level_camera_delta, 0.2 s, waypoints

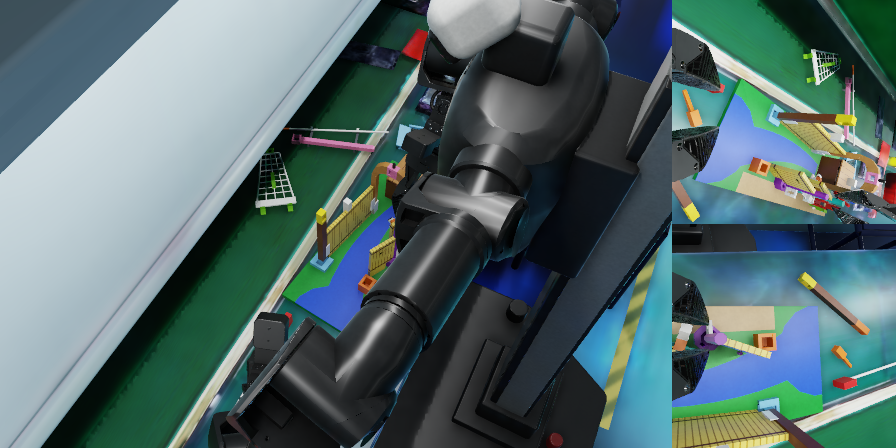R 140 1106 765, -32 86 -40, -79 0 62, 20. L -79 1075 501, 13 58 81, 99 0 -16, 31. Camera 1265, 0 83 56, 100 0 0

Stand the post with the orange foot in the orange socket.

R499498500500500501499 L500500500500500500499
